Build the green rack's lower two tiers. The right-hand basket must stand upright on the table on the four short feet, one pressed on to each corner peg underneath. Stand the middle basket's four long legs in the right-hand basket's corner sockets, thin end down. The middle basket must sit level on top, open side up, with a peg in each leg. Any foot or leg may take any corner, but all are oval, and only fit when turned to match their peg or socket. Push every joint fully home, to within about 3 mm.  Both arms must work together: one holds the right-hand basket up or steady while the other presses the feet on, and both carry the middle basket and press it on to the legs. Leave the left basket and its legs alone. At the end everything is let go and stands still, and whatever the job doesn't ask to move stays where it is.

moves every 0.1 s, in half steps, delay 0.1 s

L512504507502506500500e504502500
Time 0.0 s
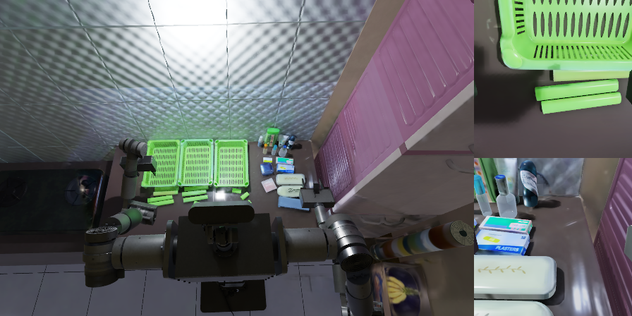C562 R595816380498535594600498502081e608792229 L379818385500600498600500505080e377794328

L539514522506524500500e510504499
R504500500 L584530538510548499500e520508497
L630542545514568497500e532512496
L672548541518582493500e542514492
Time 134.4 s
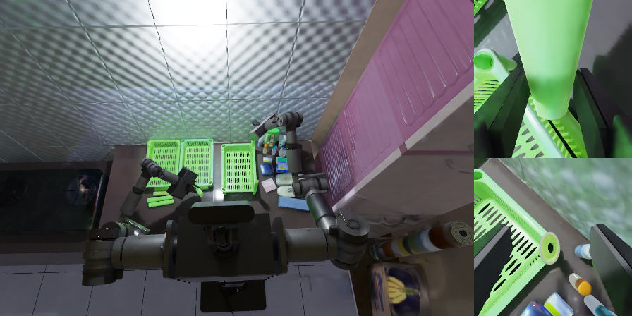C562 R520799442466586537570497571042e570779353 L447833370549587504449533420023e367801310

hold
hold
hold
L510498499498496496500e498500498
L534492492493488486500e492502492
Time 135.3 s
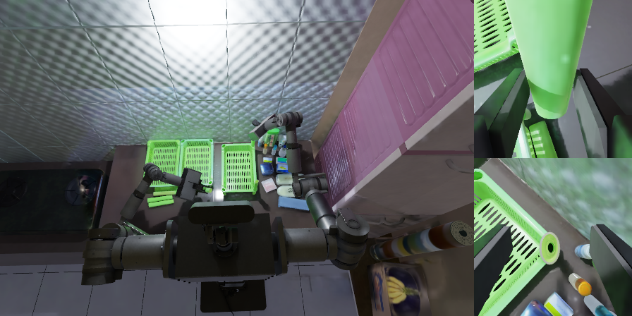C562 R520799442466586537570497571042e570779353 L462826367570572504479526406023e366803306

L563462477460470460500e481502473
L543470486465474470500e483502477
L520484491479484483500e489500485
L508494496494496494500e494500494
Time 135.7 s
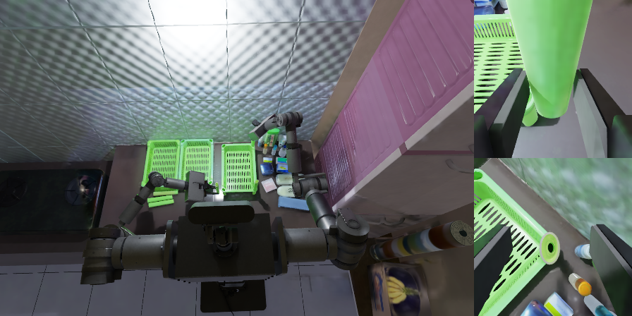C562 R520799442466586537570497571042e570779353 L475818364585552505504503400023e363803301

hold
hold
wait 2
R487496487502496502500e500506496
R452486454502484506500e499514488
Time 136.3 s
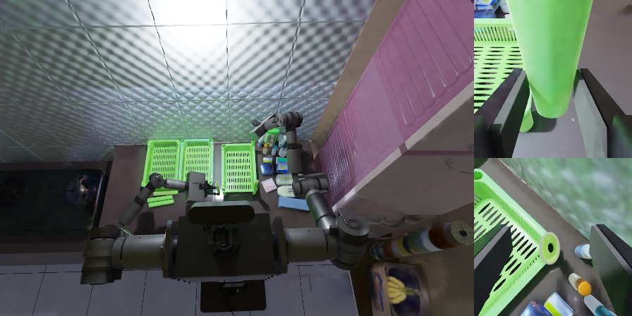C562 R520798442466586538570496572042e570779353 L475818363586551505505501400023e362804300

R411476407504468508500e495522480
R381474360504454508500e491530472
R371474315503444510500e490534465
R379478286501438510500e492536462
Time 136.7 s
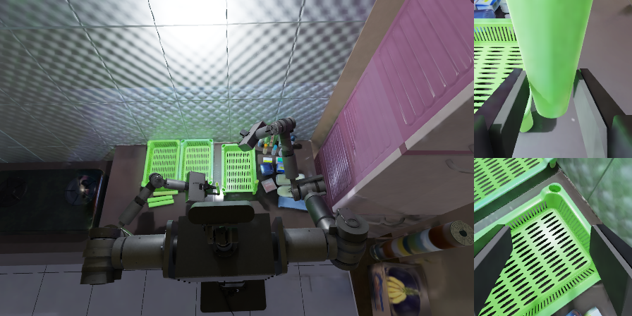C562 R499792419451582528548499588042e569783349 L475818363586551505505501400023e362804300

R403488271502436506500e492532464
R433492284502440504500e494528466
R463502324500452500500e493522474
R483502393500470500500e497514482
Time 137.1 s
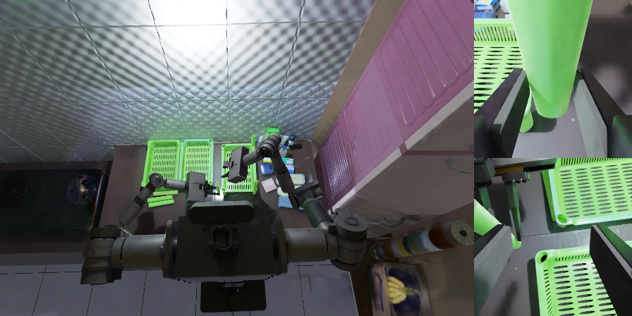C562 R481790373440580503505500600042e568789342 L475818363586551505505501400023e362804300

R494502462500490500500e498506492
R498500492
hold
hold
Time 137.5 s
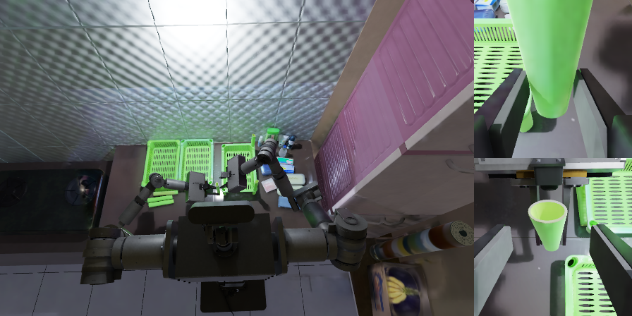C562 R480790363440580498496500600042e567791340 L475818363586551505505501400023e362804300

hold
R490508498 L498500500500498500478
R482514495502498498500 L498500500500500500477
R488510493 L500500498498500500479
R488512497 L500500500500500500479
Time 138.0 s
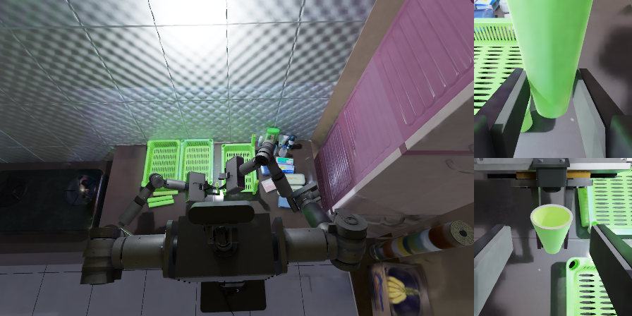C562 R478791362441581498495499600042e567791340 L475818363586551505505500400022e362804300

R484520501 L500500500500500500479
R484524497e510504501
R490518498e514500505
R492518500
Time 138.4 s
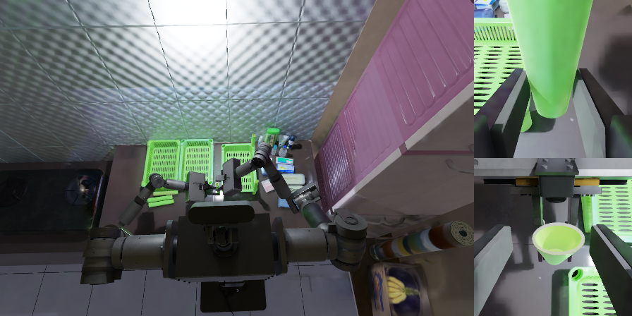C562 R474795361441581498494499600042e567792339 L475818363586551505505500400022e362804300

R486520499
R490514499
R494510500
R494510500
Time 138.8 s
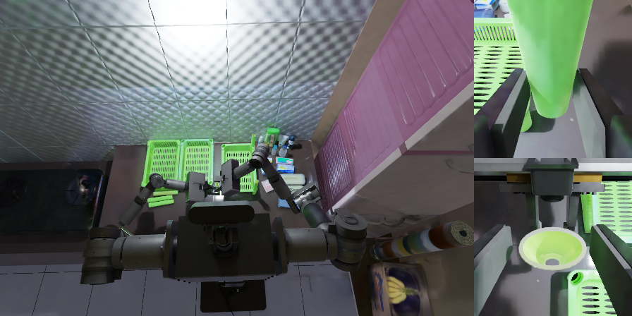C562 R473798362441581498495499600042e567793338 L475818363586551505505500400022e362804300

R496506498500500500460e510498506
R500502498500500500460e510498508
R502502502500500500475
R500500502500500500475
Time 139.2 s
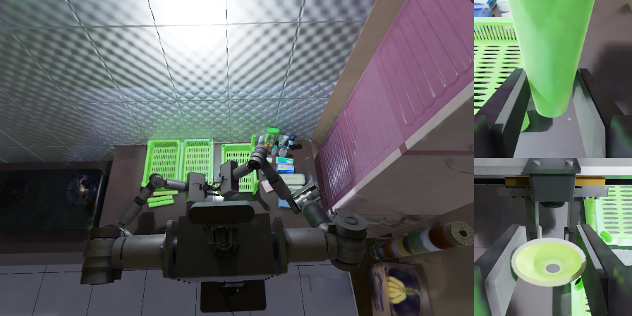C562 R471799361441580497495499600026e568793338 L475818362586551504504500400022e362804300

R500500500502500500475
L500500500500500500517
L500500500500500500517
L500500500500500500509
hold
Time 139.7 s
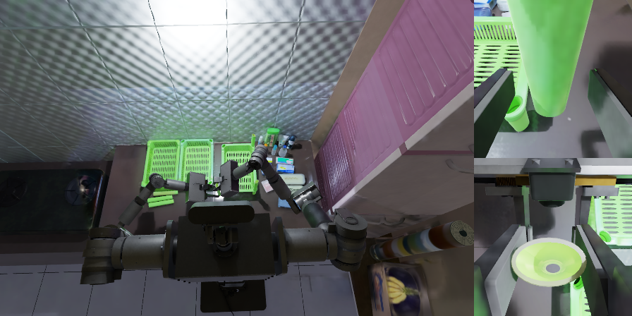C562 R471799361441581498495499600026e568793338 L475818362586551504505500400039e362804300

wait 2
R504494500 L492494500
R506488500 L484488499
R508474500 L464472498
R510462502 L444460497
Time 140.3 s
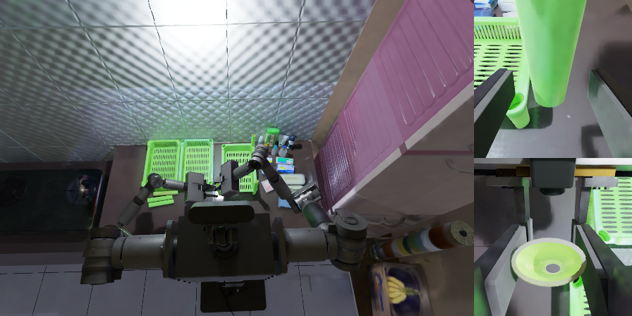C562 R472798361441581498495499600026e568792339 L473816362586551504505499400039e360803300

R504474502 L462476502
R500492502e503492512 L488496503
Re506496508
hold
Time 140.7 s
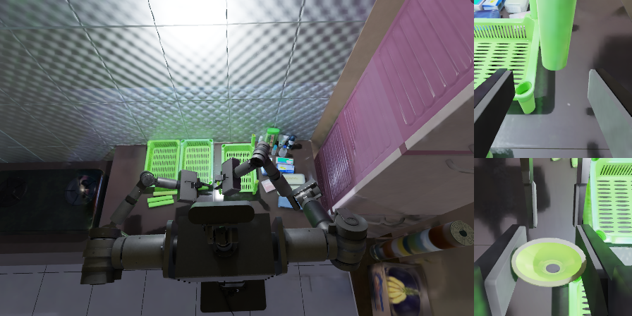C562 R474794362441581498495499600026e568790342 L466812362586551505505500400039e355801300

hold
hold
R500502540496510500490e499492510
R503512630492534500490e501478526
R517522689490548498490e502468536
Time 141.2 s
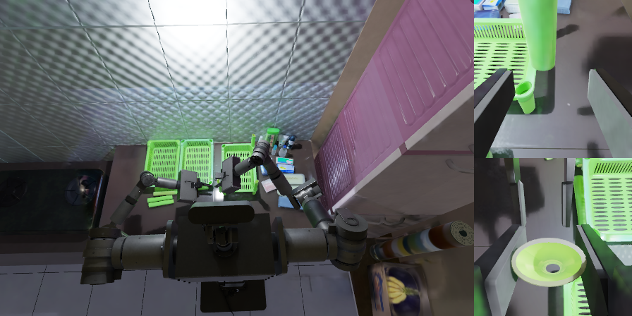C562 R473795369441581501502500600026e568789343 L466812362586551505505500400039e355801300

R524520651492538498490e502472530
R513508565496516498490e501486514
R503500514
R500500500
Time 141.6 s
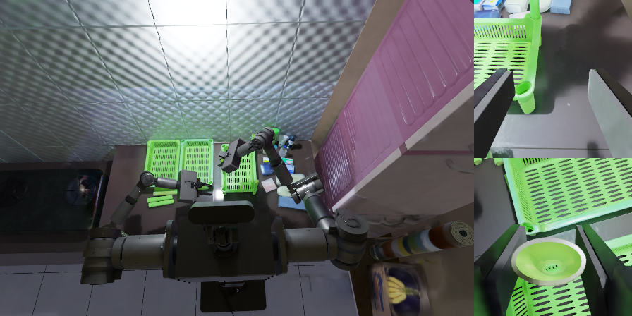C562 R477798394443582510523504597026e569785348 L466812362586551505505500400039e355801300

hold
hold
R495500528500508502490e494496502
R487500593502528506490e478486507
R486506658504546506490e459474510
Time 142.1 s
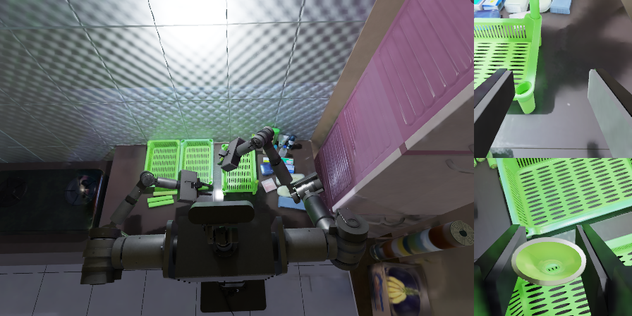C562 R476798400443581514529504596026e567784348 L466812362586551505505500400039e355801300

R495518686506554504490e447464513
R503528670506550500490e447462511
R506534628504538498490e455466510
R502522572504522498490e470478504
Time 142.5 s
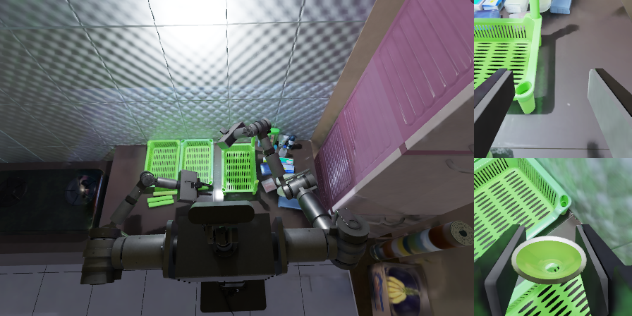C562 R476803436451579538562500578026e559778351 L466812362586551505505500400039e355801300

R499508524502508500490e488492499
hold
hold
hold
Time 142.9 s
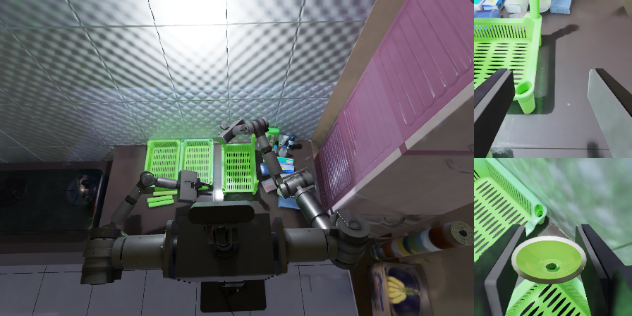C562 R477805443455578543567499574026e555776351 L466812362586551505505500400039e355801300

hold
R498502500 L500500500500500500540
R498506500 L500500500500500500540
R498508498 L500500500500500500522
R498506498
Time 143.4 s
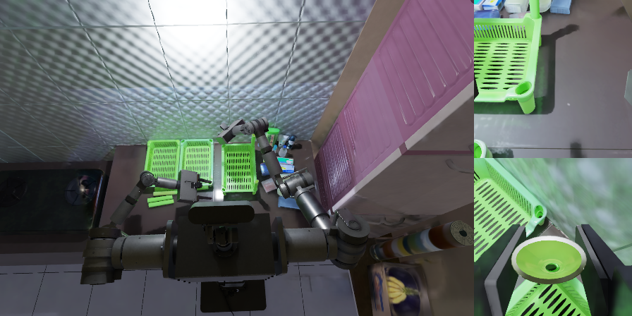C562 R476805443455578543568499574026e555776351 L466812362586551505505500400079e355801300

R498506500
hold
R500504498
R500504498
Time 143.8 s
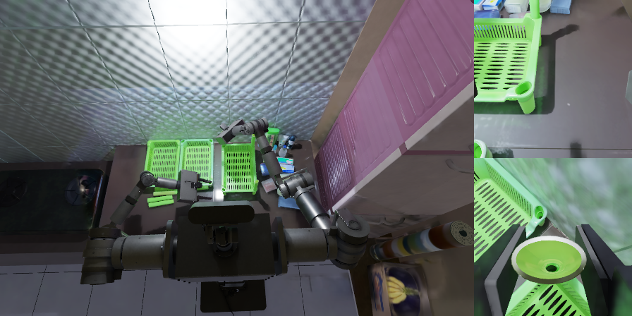C562 R476806443454578543568499574026e555776351 L466812362586551505505500400080e355801300

R498506500e512502505
R498506500e512500507
R502506500
R500504502
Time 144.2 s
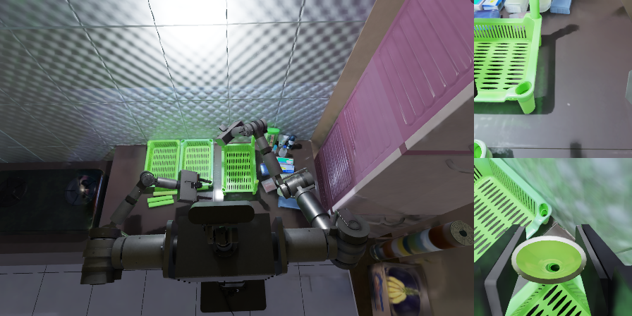C562 R475807442454578542567500574026e556776351 L466812362586551505505500400080e355801300

R500504502
R500504500
R498504500
R498504500 Le490494503
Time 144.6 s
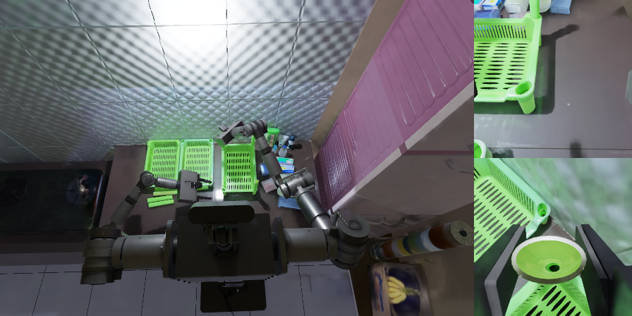C562 R475808442454578542568499574026e556776351 L466812362586551505505500400080e355801300

Le490494503
hold
hold
hold
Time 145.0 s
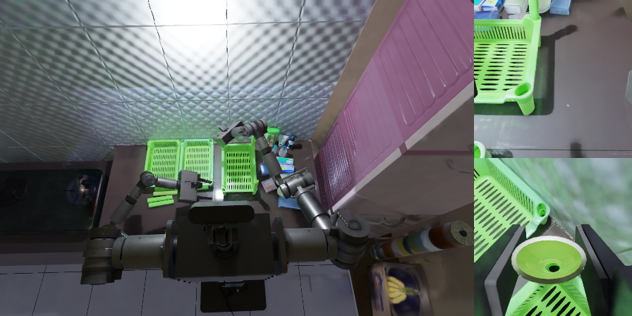C562 R475808443454578543568499574026e556776351 L467811362586551504505500400080e354800300

R502502500502500500490
R506502500
R504502500
hold
hold
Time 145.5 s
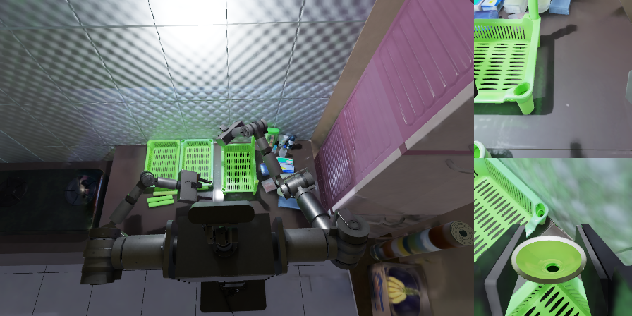C562 R476808443454578543568499574026e557777351 L467811362586551504505500400080e354800300

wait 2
R502502500
R502504500
R502506500
R502506498
R500506498
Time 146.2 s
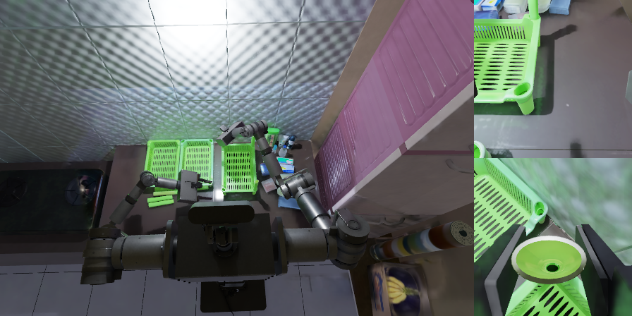C562 R476809443454578543568499574026e557777350 L467811362586551504505500400080e354800300

R500504500
R500504500
R500506500
R500506500
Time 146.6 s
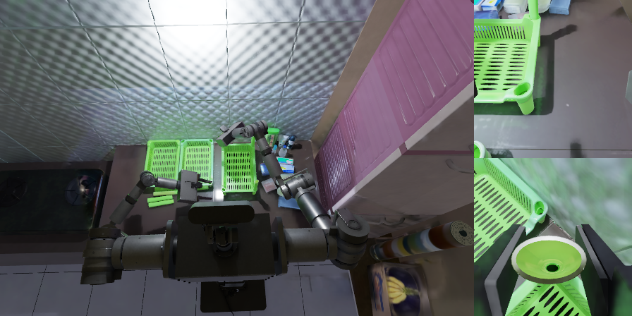C562 R476809443454578543568499574026e557777350 L467811362586551504505500400080e354800300

R500506500
R500506500
R500504500e510498506
R500506500e510498506
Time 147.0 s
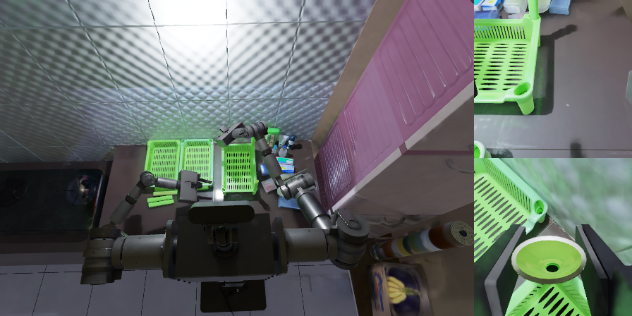C562 R476811442454578543567499574026e557778350 L467811362586551504505500400080e354800300

R504508500
R502504500
hold
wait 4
R500502500504500500490
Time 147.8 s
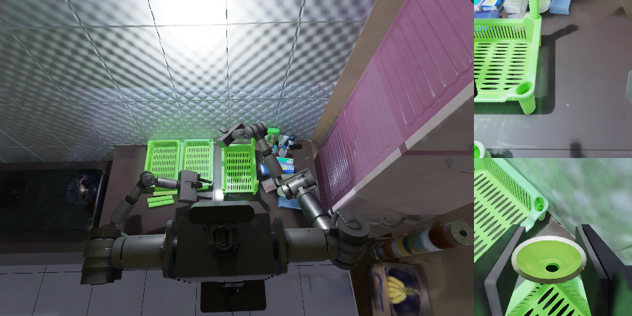C562 R476812442454578543567499574026e558778350 L467811362586551504505500400080e354800300

R500506498
R500510496
R500506498
R502506498
